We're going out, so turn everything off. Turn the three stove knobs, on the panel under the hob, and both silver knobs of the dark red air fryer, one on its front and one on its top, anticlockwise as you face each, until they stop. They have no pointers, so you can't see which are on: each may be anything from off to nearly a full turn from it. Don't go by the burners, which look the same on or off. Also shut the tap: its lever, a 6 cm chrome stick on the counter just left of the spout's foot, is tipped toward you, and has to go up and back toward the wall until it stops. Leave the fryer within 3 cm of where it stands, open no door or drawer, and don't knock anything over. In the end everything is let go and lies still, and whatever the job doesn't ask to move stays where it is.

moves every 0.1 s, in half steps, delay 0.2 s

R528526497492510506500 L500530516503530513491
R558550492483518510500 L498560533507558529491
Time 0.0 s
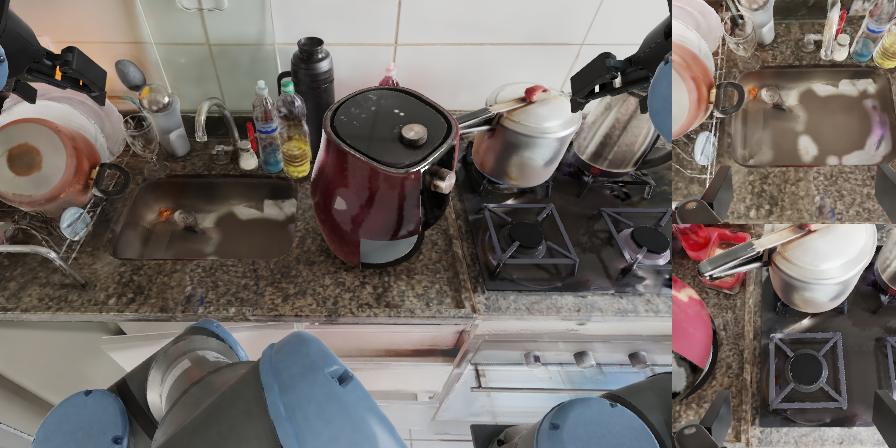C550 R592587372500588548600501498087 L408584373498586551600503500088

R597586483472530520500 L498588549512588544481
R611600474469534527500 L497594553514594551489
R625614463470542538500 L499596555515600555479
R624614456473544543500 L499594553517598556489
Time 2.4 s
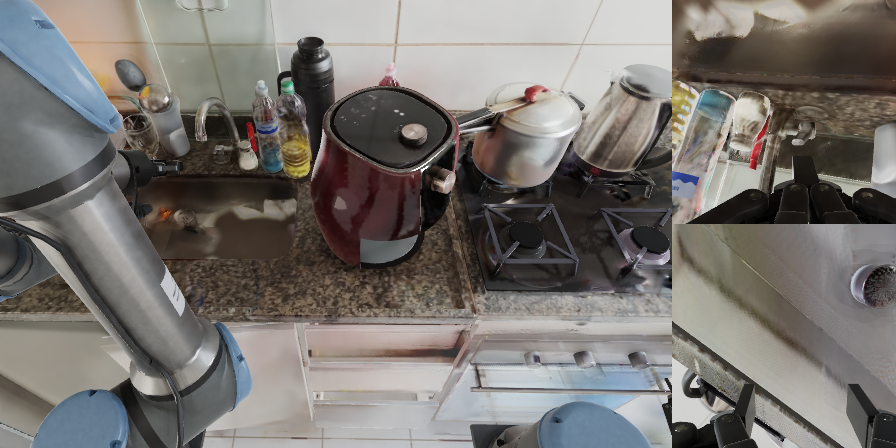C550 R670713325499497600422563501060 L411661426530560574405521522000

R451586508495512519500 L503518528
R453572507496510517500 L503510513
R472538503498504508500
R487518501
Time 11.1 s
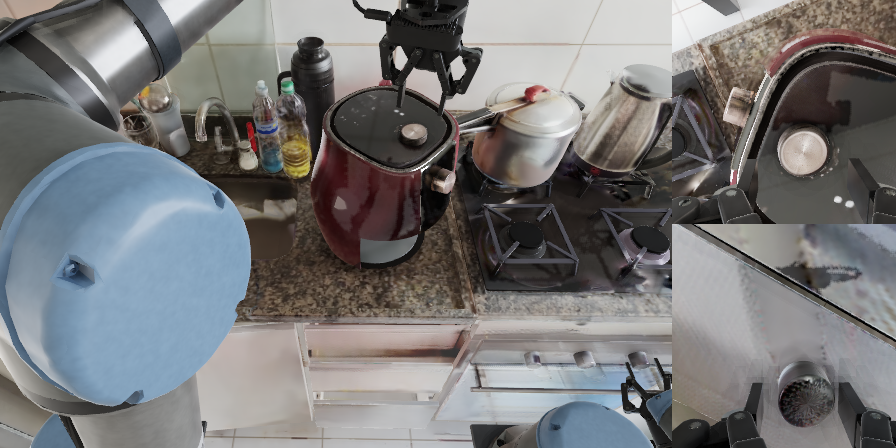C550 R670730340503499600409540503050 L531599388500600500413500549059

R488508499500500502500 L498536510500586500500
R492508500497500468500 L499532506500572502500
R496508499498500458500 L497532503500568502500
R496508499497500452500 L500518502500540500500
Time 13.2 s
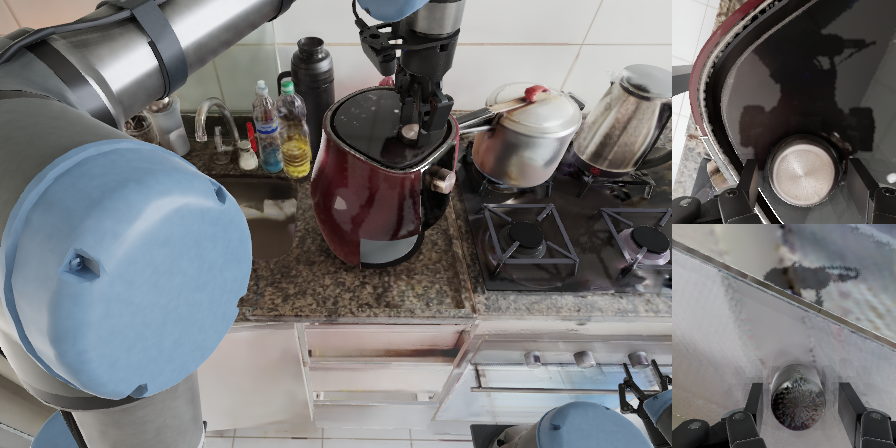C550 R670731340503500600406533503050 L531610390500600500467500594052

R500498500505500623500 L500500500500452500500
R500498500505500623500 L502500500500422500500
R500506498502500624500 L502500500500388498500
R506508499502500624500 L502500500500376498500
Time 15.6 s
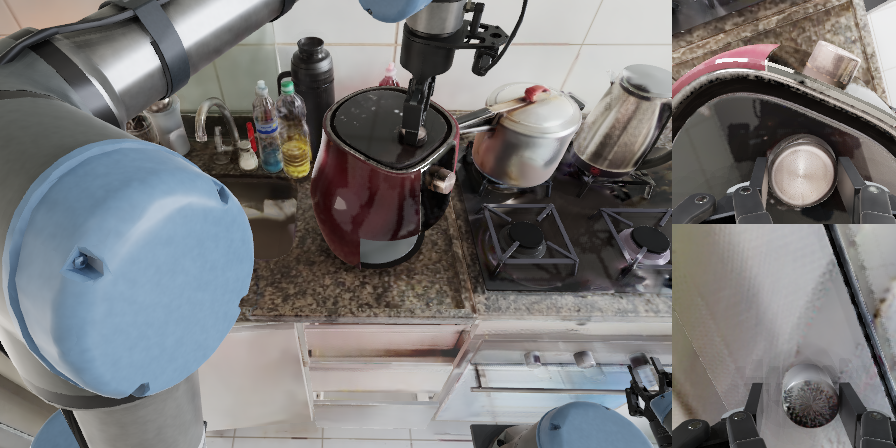C550 R671730340503500600461592501050 L531610389500600500468500405046

R498506500502500544500 L500500500500464500500
R496512499502500585500 L500500500500430500500
R496512499503500620500 L500500500500392500500
R498506501504500618500 L500498500500382500500
R500502500503500620500 L500498500500418500500
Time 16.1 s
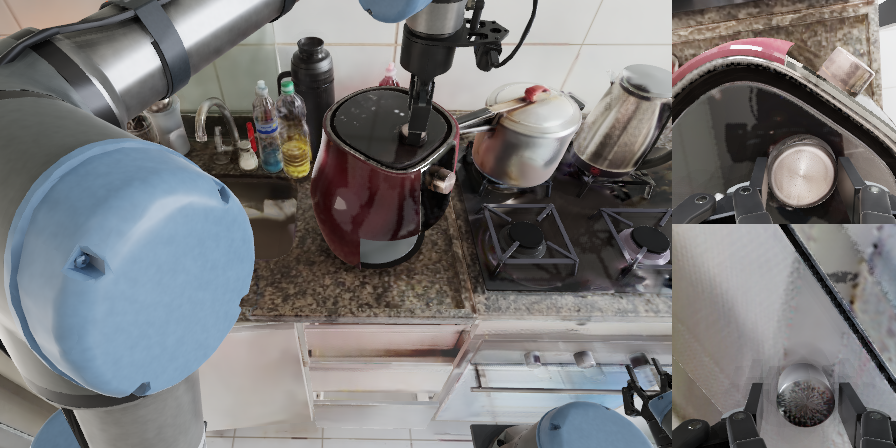C550 R671732340503500600427569502050 L531610389500600500502500400046

R498502500503500620500 L500498500500466500500
R498502500503500620500
R500500500504500618500
R500500500504500618500
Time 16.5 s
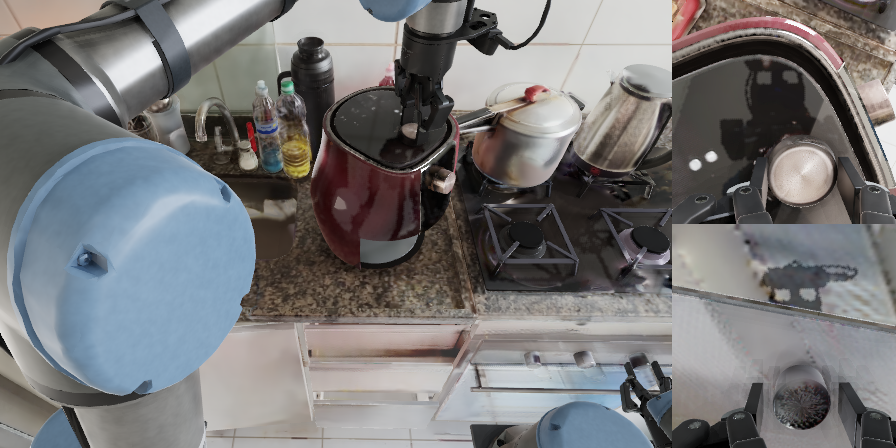C550 R671732340503500600400509503050 L531610389500600500537500407046

R498502500503500620500
R502506499501500620500
R504512499501500620500
R506510499501500556500
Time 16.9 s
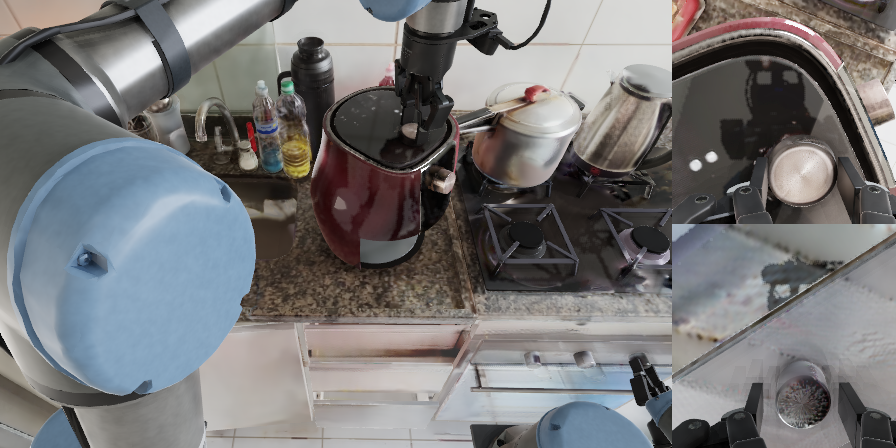C550 R671732340503500600421439502050 L531610389500600500536500407046

R506506499500500490500
R509500498499500413500
R511498499497500386500
R509492498496502367500
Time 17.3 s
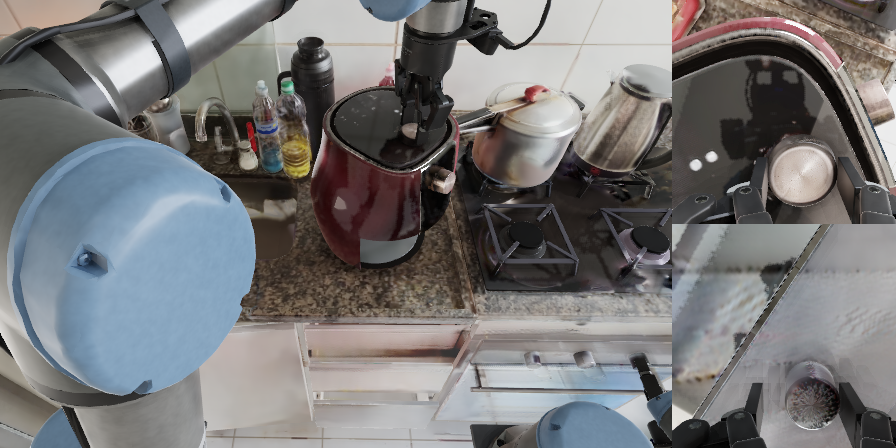C550 R672733340502500600433425501050 L531610389500600500536500407046

R500500500500500500500
R500500500500500500500
R498502500501500531500
R496502499500500492500
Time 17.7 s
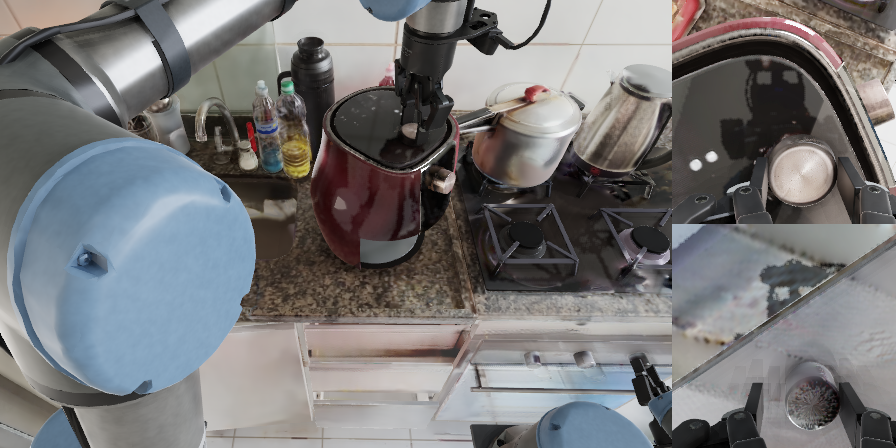C550 R672732340502500600422438502050 L531610389500600500536500407046

hold
hold
hold
hold
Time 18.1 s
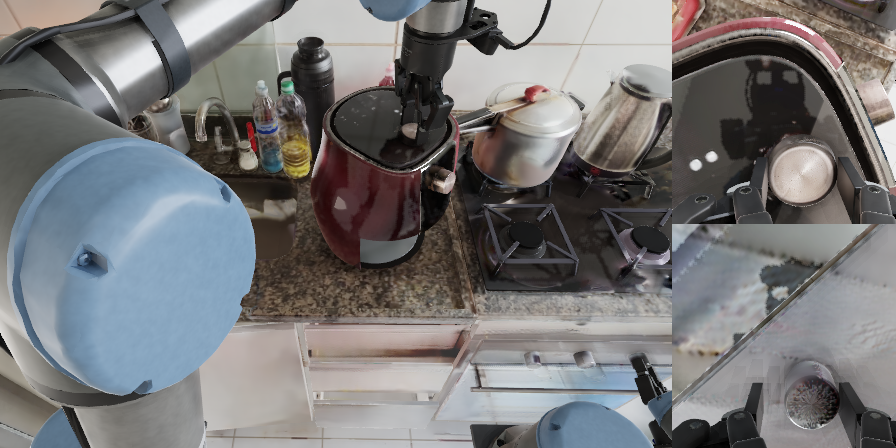C550 R672732340502500600425434501050 L531610389500600500536500407046

R494498499497500454500 L500498500500494500516
R488494497496502406500 L500494500500488500516
R484492498495502369500 L504464501501488502516
R484492500498500368500 L508436500501494504500
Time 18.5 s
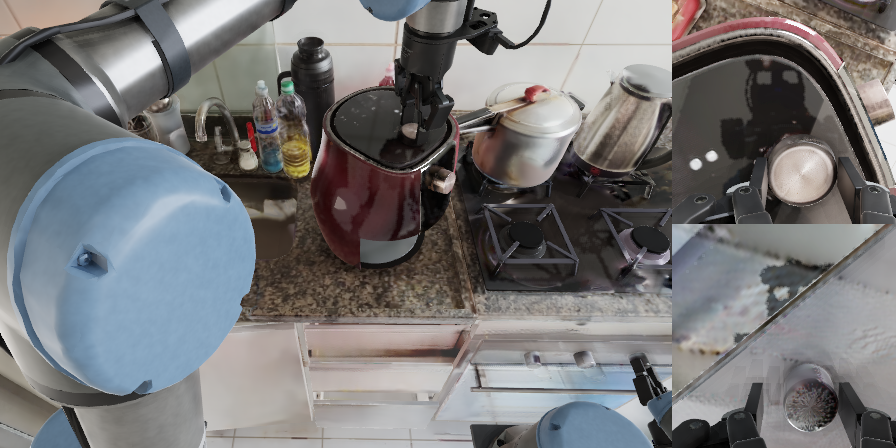C550 R671733340502500600416446502050 L531610389500600500538500407053

R489496501498500409500 L519422472504520524500
R494498501499500446500 L526428445506542541500
R494502501499500469500 L531460425506568557500
R494504501498498458500 L525488430504576559500
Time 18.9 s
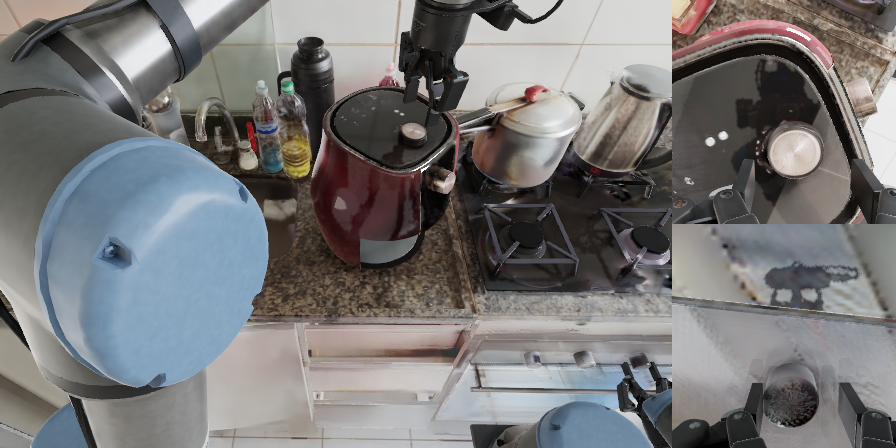C550 R669732340504500600401514504050 L534598385487599503531507405063

R494504501498498450500 L526514436499582562500
R494504501498498450500 L526516447498580559500
R496502501498498450500 L529522458493580560500
R496504499497498452500 L530524462491578560500
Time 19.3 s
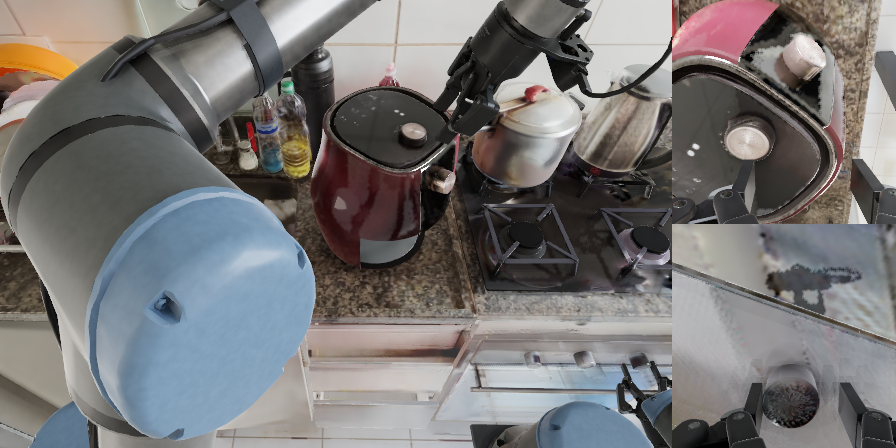C550 R669732340504500600409542503050 L538597374457588518479510403063

R500500500500500500500 L500500500500500500500
R500500500500500500500 L500500500500500500500
R492492500501500529500 L494496507502490492500
R490492500501500521500 L511506488496524517500
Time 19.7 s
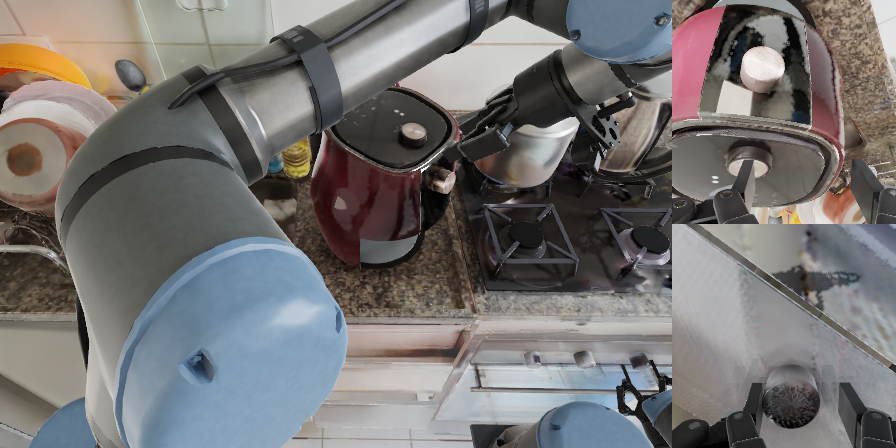C550 R670733340503500600416554503050 L539598372450583524464506407063

R492494500
R496498501
R496498501
R496498501
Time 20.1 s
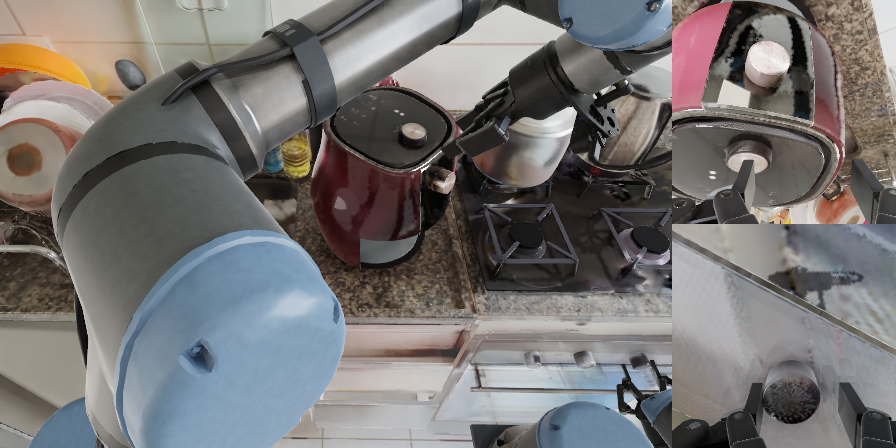C550 R669732340504500600412547504050 L541599371447580529455501411063

R504498501501496515500 L503504497499506506500
R510498502502496527500 L506508493497514514500
R503498503503496538500 L511512488494526523495
R496498501501500537500 L515514487493534529495
R490500500500500516500 L520516484491542535495
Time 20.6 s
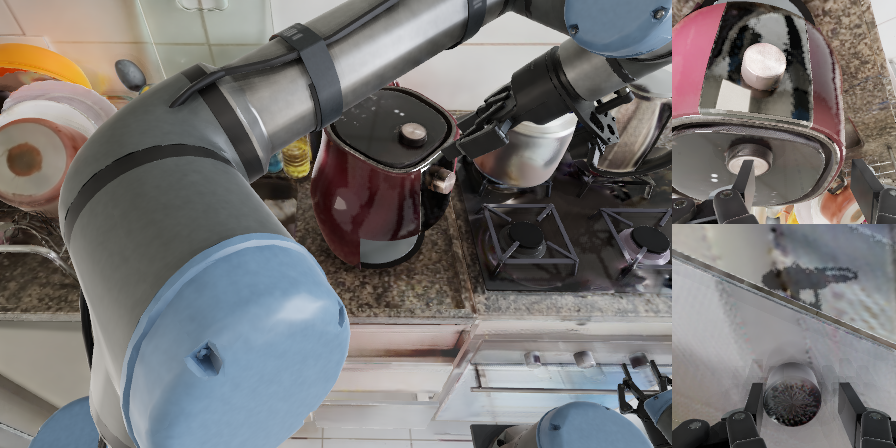C550 R670732340502500600407537502050 L541600370444577530450498413063

R492502500499500496500 L521522482490546539500
R494502501500498467500 L529528482483554551500
R494504501500498459500 L533534483478562563500
R496506501498498450500 L538542489472564571500
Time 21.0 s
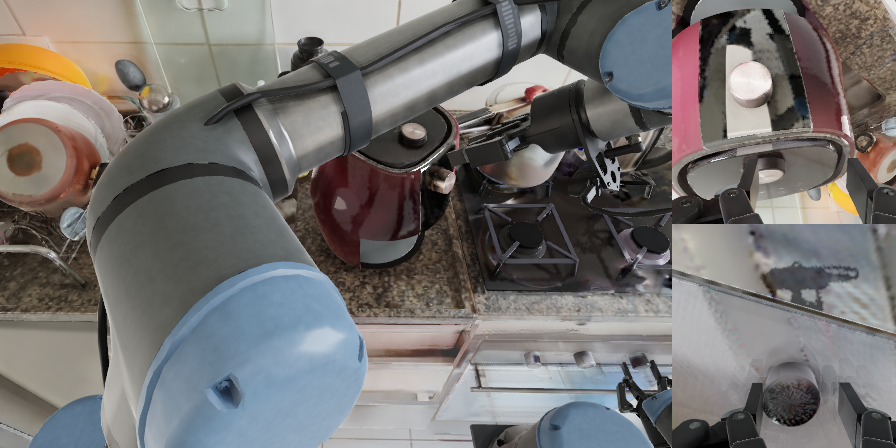C550 R669732340503500600405533503050 L545603367437564543430477432058

R496504499498498450500 L537544493470562573500
R496504499498498450500 L531548499466552570500
R496502499498498450500 L526550502467548568500
R498500500498498458500 L518548509469536558500
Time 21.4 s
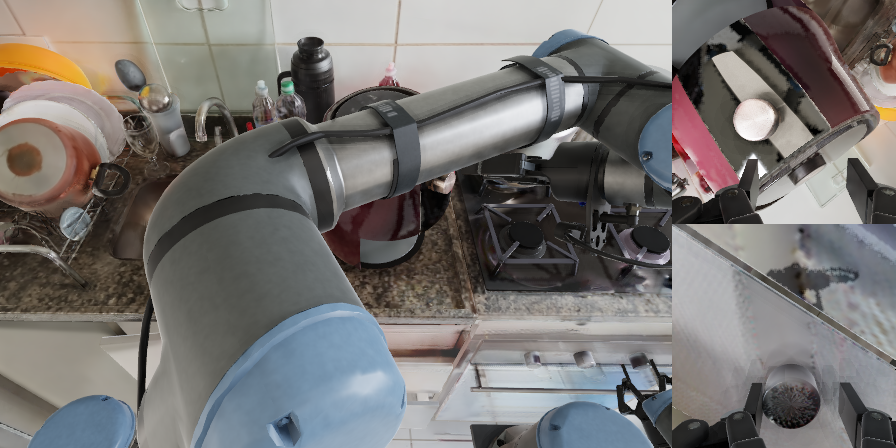C550 R669732340503500600420560502050 L552611366432544559431435469058

R502498500498500467500 L514546510471530552500
R500496500500498484500 L510538511475522543500
R500496500500500492500 L506534510478518538500
L503522505488510522500
